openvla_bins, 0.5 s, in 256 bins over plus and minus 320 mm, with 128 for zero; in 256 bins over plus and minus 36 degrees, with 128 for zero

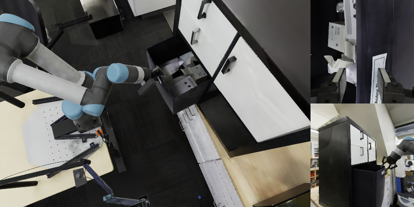R 17 -133 1004, 60 -5 80, -65 55 52, 34. Camera 1231, -1 -33 -94

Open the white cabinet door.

122 128 120 128 127 128 254
